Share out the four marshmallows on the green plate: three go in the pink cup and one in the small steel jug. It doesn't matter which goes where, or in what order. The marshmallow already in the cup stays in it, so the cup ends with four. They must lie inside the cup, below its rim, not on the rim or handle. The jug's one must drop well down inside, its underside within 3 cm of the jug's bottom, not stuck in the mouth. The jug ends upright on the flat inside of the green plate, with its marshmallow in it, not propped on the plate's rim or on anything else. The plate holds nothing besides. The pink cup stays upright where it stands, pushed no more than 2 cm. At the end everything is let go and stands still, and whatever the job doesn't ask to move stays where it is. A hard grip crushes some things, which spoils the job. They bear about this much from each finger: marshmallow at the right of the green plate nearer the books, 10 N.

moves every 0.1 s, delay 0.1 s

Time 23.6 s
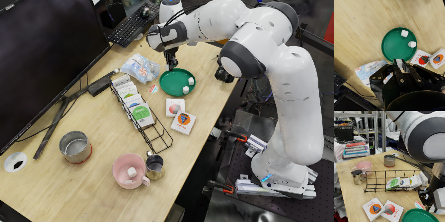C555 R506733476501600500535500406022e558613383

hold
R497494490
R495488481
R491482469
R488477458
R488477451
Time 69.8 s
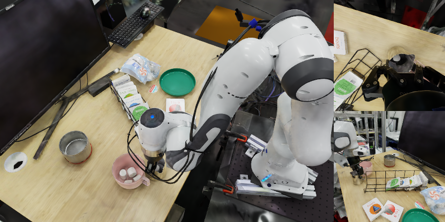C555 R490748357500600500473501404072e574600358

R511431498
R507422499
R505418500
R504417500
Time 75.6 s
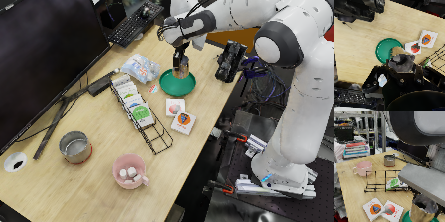C555 R517723471500600499472499404072e575603382

R495535522504499501490
R495539515503499501490
R495545510503500501490
R496544509
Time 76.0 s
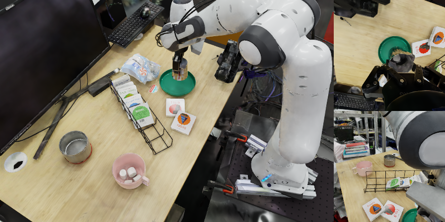C555 R516734475500600500472500404072e568608386

R498541508
R498532507
R498524507
R498516507502500502490
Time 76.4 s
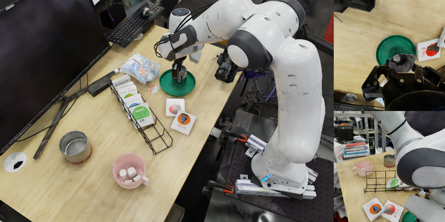C555 R516744475501600500472500404072e563612389

R497511507502499502490
R497507507502499502517
R497504507502500502517
R497503507502500502517
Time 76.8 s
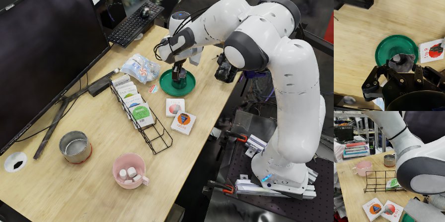C555 R516747475501600500472500404076e562613390

R498503506502500502507
R498503505
R499504504
R499504503
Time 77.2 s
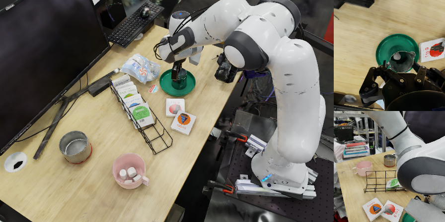C555 R516747476500600501472501404088e562613391

R500503502
R501502500
hold
hold
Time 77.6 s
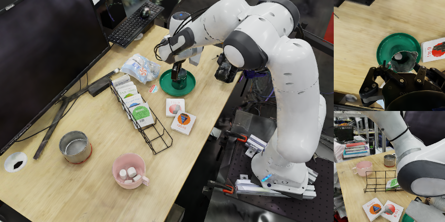C555 R515748477499600502472501404088e562613391

R502493495499500500500
R504487491497500499500
R505467490497500498500
R506448488496500498500
R507434490497500498500
R507429492498501498500
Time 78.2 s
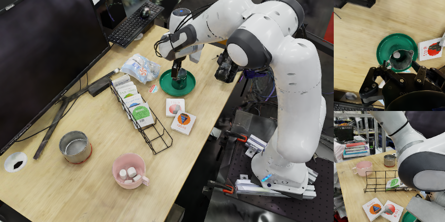C555 R515742476499600500474500404088e564611390

R506449495
R504471497501502498500
R505489497501503497500
R506498496500503496500
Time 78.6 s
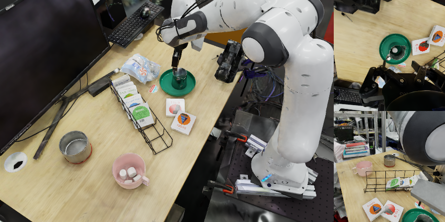C555 R515727476496600500475499403088e571606386

R506500496500502496500
R507499497500502496500
R507499497500502496500
R507499497500502496500
R506499497500502496500
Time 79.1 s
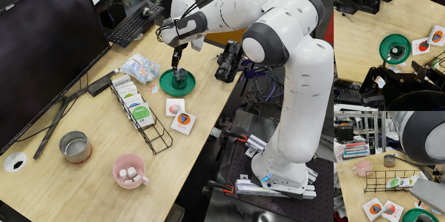C555 R515727476497600500474499403088e571606386

R504499497500502497500
R502499498
R501499499
hold
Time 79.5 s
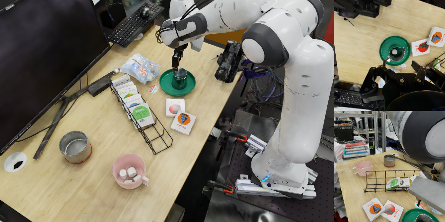C555 R516727475500600500472500404088e571606385

hold
hold
hold
hold
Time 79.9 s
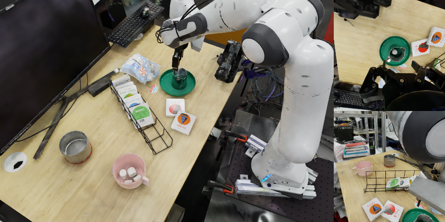C555 R516727475500600500472500404088e571606385

hold
hold
hold
hold
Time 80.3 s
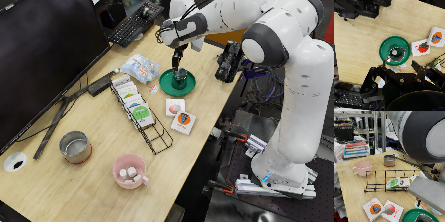C555 R516727475500600500472500404088e571606385

hold
hold
hold
hold
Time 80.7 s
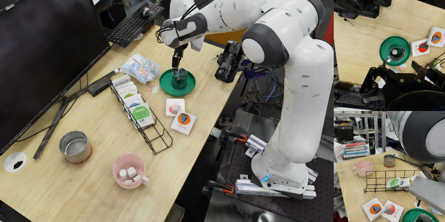C555 R516727475500600500472500404088e571606385

done
